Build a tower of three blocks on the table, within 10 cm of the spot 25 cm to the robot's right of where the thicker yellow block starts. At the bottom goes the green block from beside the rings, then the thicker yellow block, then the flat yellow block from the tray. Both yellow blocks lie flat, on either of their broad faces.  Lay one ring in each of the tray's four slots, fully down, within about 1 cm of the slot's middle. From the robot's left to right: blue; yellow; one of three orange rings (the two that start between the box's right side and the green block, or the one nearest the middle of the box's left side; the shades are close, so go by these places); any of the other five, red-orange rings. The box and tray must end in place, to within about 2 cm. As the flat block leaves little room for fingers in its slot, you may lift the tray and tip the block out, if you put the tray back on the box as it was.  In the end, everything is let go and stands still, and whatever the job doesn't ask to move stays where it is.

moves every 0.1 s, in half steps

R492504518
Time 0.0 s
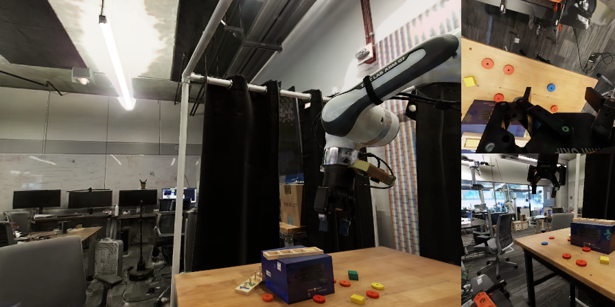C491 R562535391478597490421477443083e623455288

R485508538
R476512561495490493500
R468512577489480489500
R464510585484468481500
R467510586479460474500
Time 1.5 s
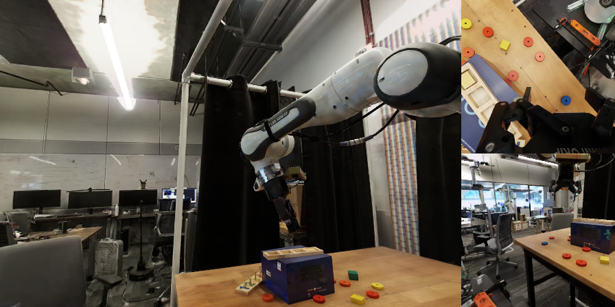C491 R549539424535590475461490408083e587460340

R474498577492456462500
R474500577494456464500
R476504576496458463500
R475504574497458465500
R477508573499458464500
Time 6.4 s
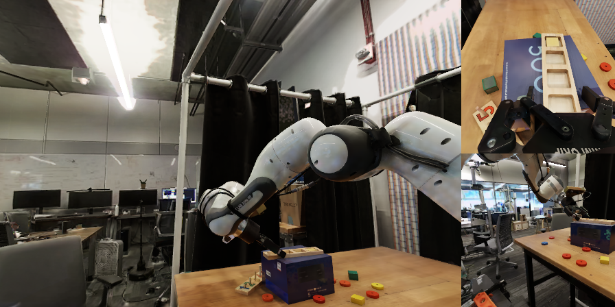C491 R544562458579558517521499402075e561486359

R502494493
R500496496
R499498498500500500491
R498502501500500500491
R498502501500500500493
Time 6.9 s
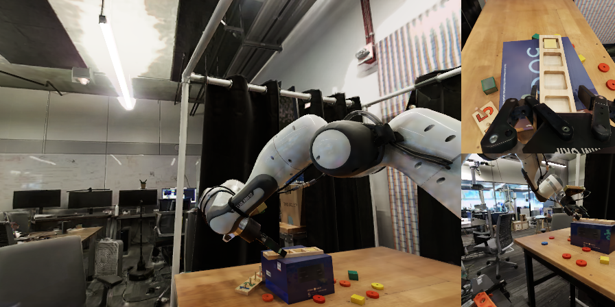C491 R544561457579559517521500402065e562484358

hold
hold
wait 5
R499502503500500500460
R499502503500500500460
R499502503500500500460
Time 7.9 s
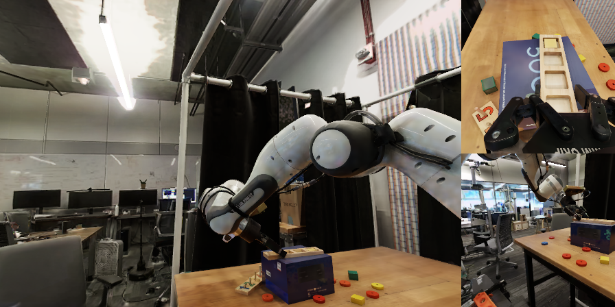C491 R544561457579559517521500402054e562484358

R499502503500500500460
R499502503500500500460
R499502503500500500460
R499502503500500500460
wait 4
R508484499
R516466496499500503490
R539450489497500510490
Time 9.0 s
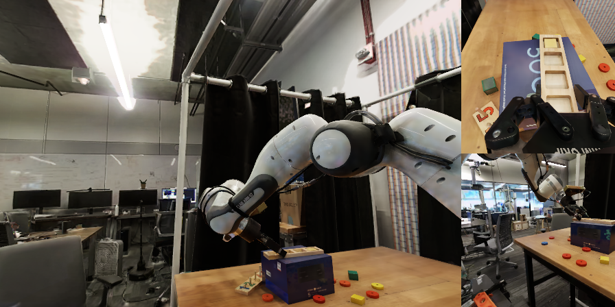C491 R544560457579559517521500402052e563483357

R559436481496500519490
R579430471491498531490
R589432459485498540490
R593438447483496550490
R593444440482496552490
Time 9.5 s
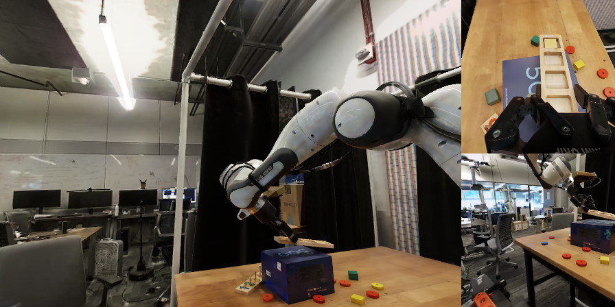C491 R556549458566573515519502402052e576470352

R593456436483494556490
R592464434483494556490
R592474434483494556490
R591480437484494558490
R589486437486494557490
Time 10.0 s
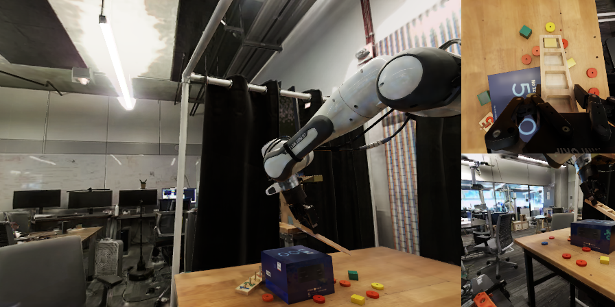C491 R573543453538592507519500402052e593458340

R588490440486494559490
R586496439488494558490
R584498440488494558490
R580502441490492557490
R576502442492492557490
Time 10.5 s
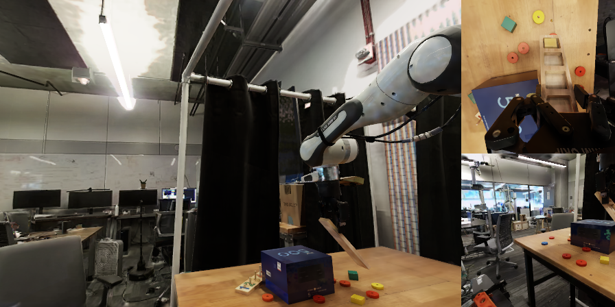C491 R591543446505600499518498402052e604454331

R573504444492494557490
R571506446494494556490
R569508445494494556490
R568508443491494555490
R564508445491492555490
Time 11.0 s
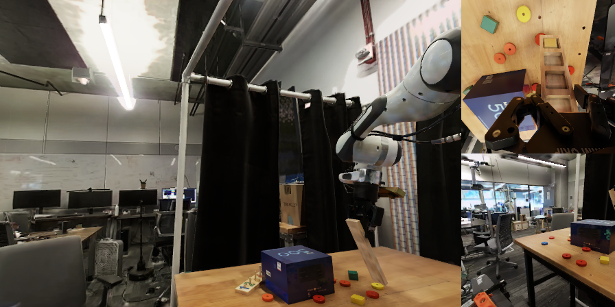C491 R608547439473596493518498402052e610453328

R563510452493492554490
R563518463492494552490
R564526471494494552490
R564528488494494552490
R563530503494494552490
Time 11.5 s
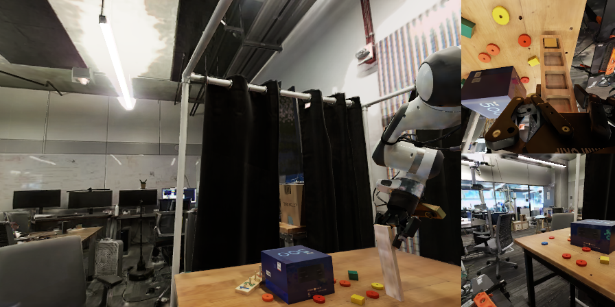C491 R622552430445583488518498402052e614456336

R563526518495494553490
R562522527493492554490
R543512528496492540490
R541508529497492537490
R532502528499492537490
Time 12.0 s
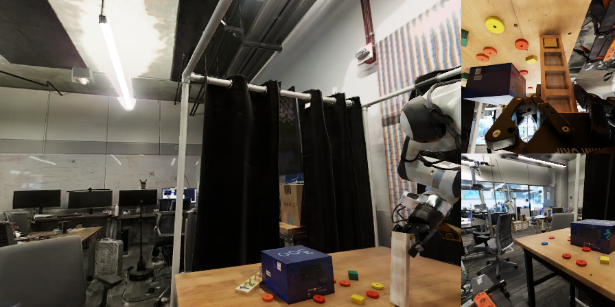C491 R632558432425565483519496402052e620466354

R527496524502494532490
R526498522503494529490
R524496518504496526490
R520496518505496524490
R517496517504496522490
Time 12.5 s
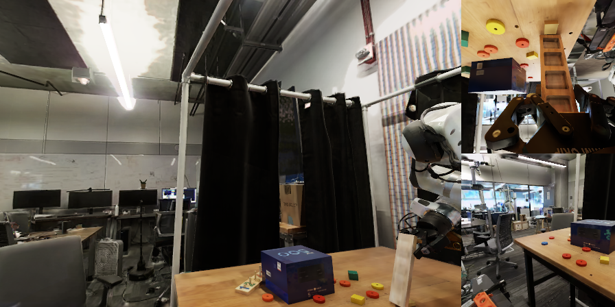C491 R637559433417553481519496402052e627474363

R517496517504496522490
R515496516505496519490e542536520
R514496514505496519490e543536516
R514496514505496519490
R511494511506496515490
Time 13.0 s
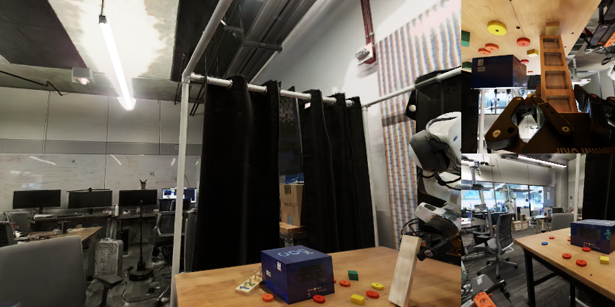C491 R639561434413545481520496402052e632479366

R506492510506496510490
R501490508507496508490
R499488509507496506490
R498488507507498506490
R498488507507498506490
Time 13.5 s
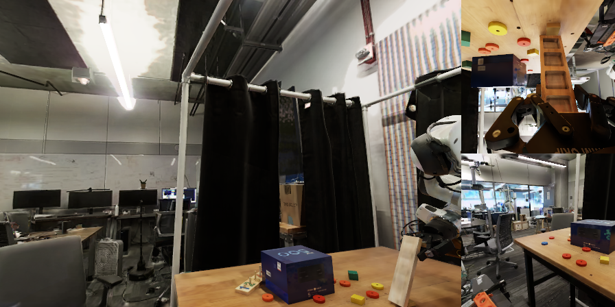C491 R640561435412544480521497402052e634481367

R500488504507498506490
R501490502505498507490
R500492500
R500496500
hold
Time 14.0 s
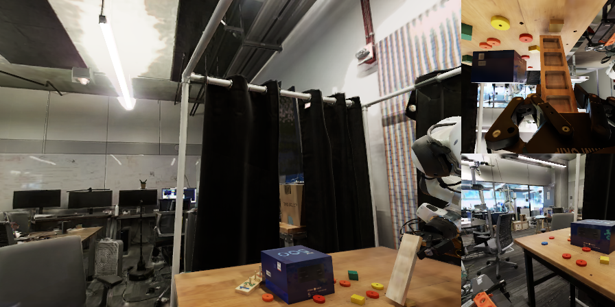C491 R640560435411542480522500402052e634482368

hold
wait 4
R499482509
R496466519499500498490
R485452534502502489490
R473444547502502478490
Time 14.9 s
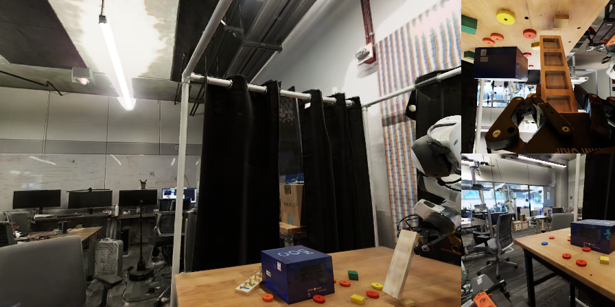C491 R639556438412543480523502403052e633481367

R452442549503502464490
R438442550506504455490
R429446538507504446490
R427452526508506443490
R425458516508506443490
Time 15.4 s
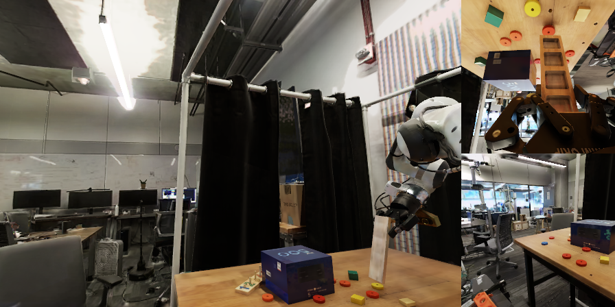C491 R628546450427566482525501403052e623473363

R424464508511508444490
R423472506511508444490
R423476502511508446490
R423480500511508446490
R423484500511508446490
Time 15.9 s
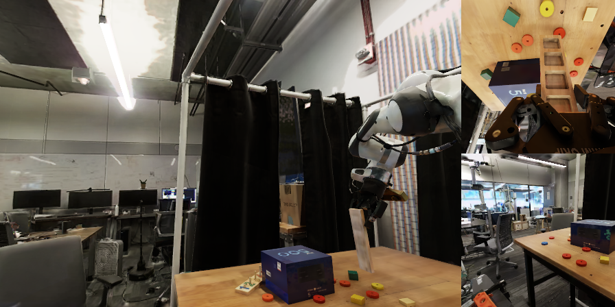C491 R613540456454588488525499403052e610462351

R421486501514508447490
R419488501514506447490
R420490499516506447490
R420492499516506447490
R420496499516506449490
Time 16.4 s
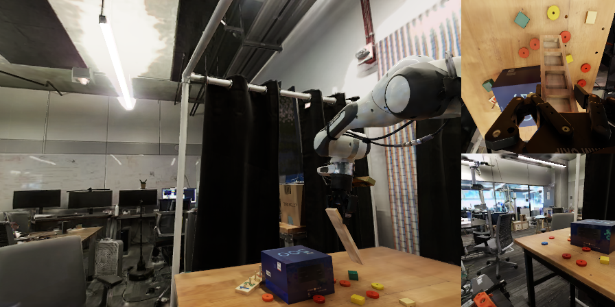C491 R596538458486599494523497403052e603458344

R419498497518504448490
R422504498518504448490
R421506496518504448490
R423510496519502450490
R423516500519502450490
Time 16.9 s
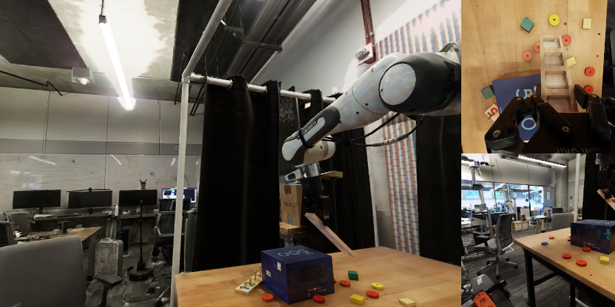C491 R580539458520598501523497403052e595458342

R426524503519502450490
R427530505518502448490
R429534506518502446490
R428534507518502446490
R429536510518502446490
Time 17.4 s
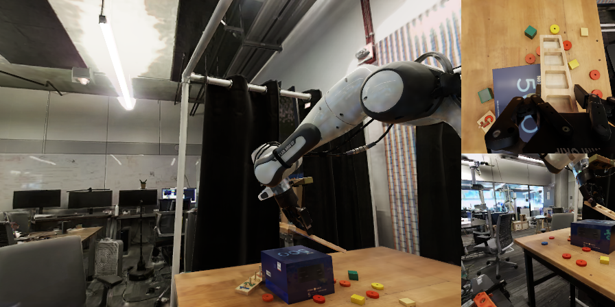C491 R566546456550586509523497403053e584463345

R430538512518502446490
R430540514518502446490
R430540514518502448490
R448524516516500464490
R451518517514500471490
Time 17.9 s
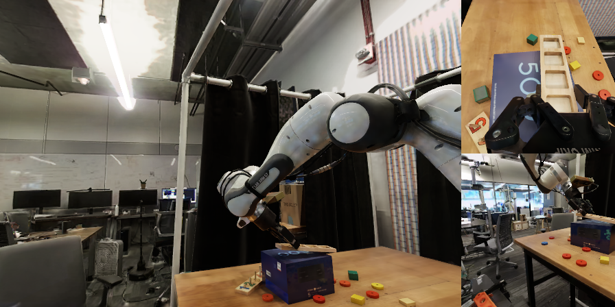C491 R554556455573567514522496402053e569474352

R457508517513500478490
R465500516512500482490
R464500512510500487490
R465500509510500492490
R467498509510500494490
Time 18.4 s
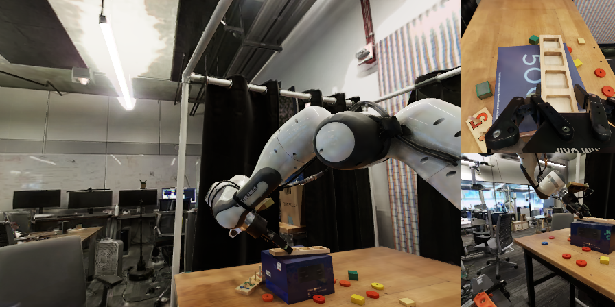C491 R549559456578561515521496402053e563480354

R471500507509500495490
R474502506509500495490
R476506505507500497490
R480502504507500497490
R484504502507500497490
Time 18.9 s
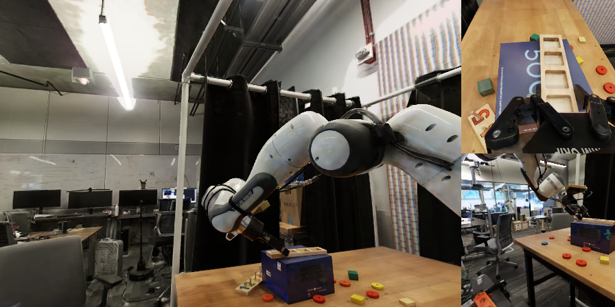C491 R547560457579560515521497402053e561483355

R484508502508498499490
R483508500508498499490
R484506502506498500490
R484504502506498500490
R484504502506498500490
R484504502506498500490
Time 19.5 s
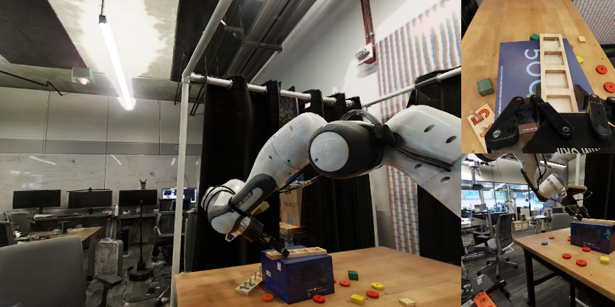C491 R546561457579559515521497402053e560484355

R484504502506498500490
R486504503506498500490
R491504504
R495504504
R498504505
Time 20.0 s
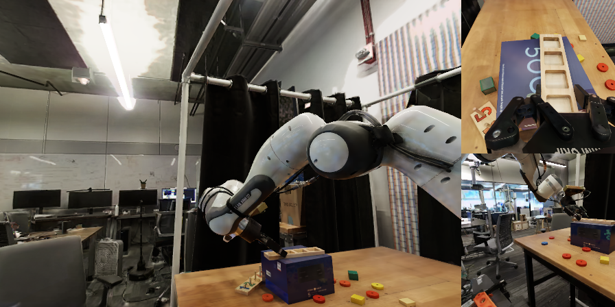C491 R544561456579559516521499402053e560484355

R500504504
R500502504
R500502504
R500502504
R501502504
R501502504
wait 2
R503502501500500500520
R503502501500500500520
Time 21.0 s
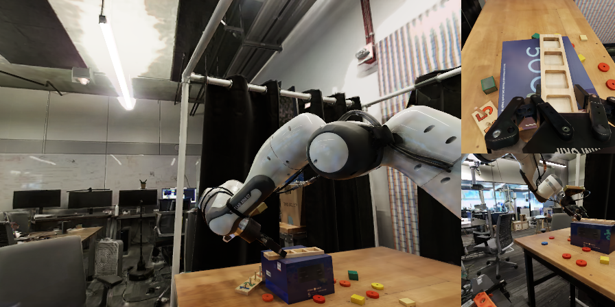C491 R544561457579559517522500402056e559484355

R503502501500500500520
R504498499499500498513
R505490496500502500505
R503486497
R500466489
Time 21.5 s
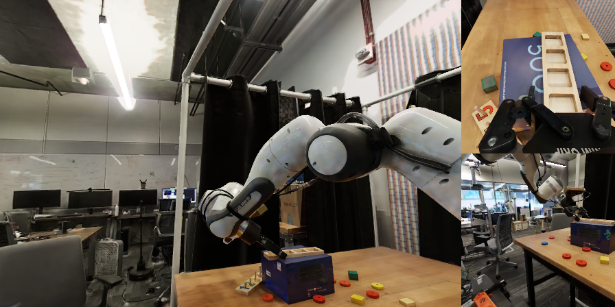C491 R544563458579559518522500402072e559484355

R496448480
R491436454497508510481
R487432432494514517481
R481448413491522531483
R479466403490526540492
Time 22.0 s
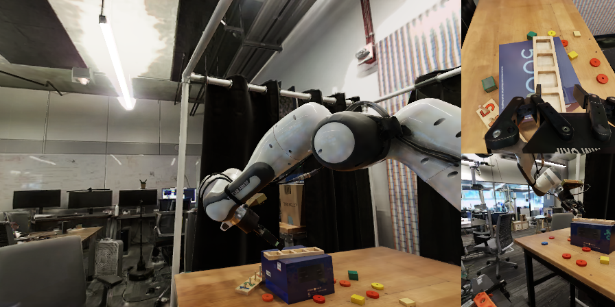C491 R541554452574566513516502401052e562479352

R482488398491530544500
R487506396492530546500
R488522397493530548500
R488534402496530551500
R488540404498530550500
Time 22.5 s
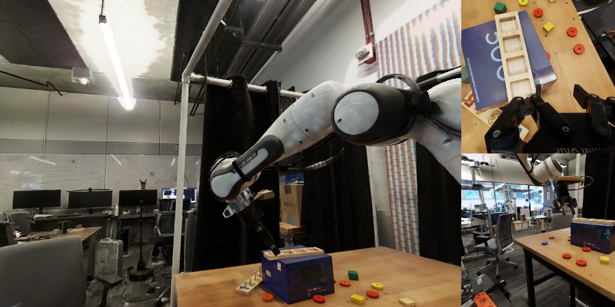C491 R535556438553585499496501400052e571470347

R488544404502530551500
R488546404504530550500
R488548404504530550500
R491548405506530549500
R492548407508530548500
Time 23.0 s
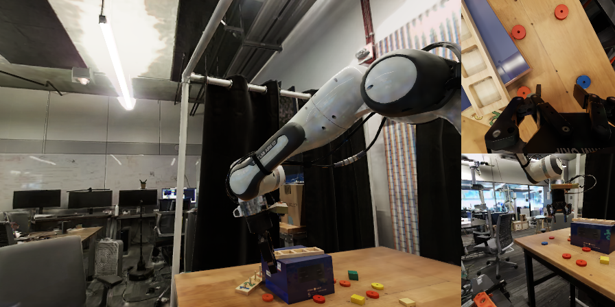C491 R531567427525597495477501403052e581461339

R492548409512530547500
R493548410512530547500
R494550412514530546500
R495550416516530545500
R499548421516528541500
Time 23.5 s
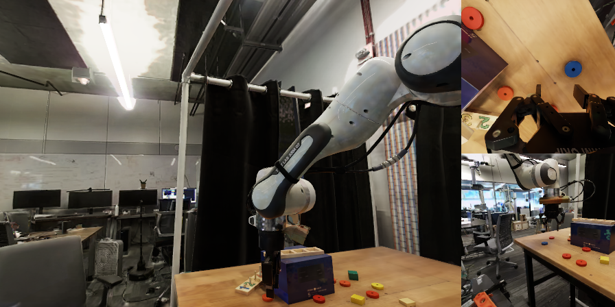C491 R527578416496600503459501409052e590455331

R502540428515522533500
R505526442509516522500
R503518454506510515500
R501514463504508511500
R499510470504504509500
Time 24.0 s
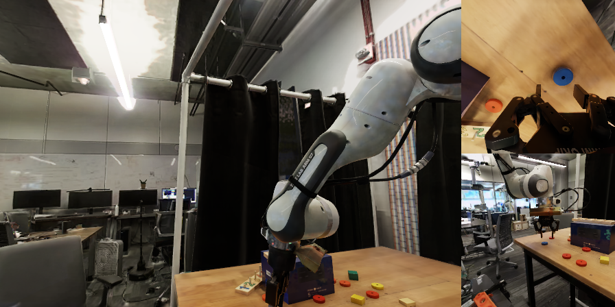C491 R526586409485598510451501413052e593454327

R498510473501502508500
R499510475
R498510479
R498508484
R499510486
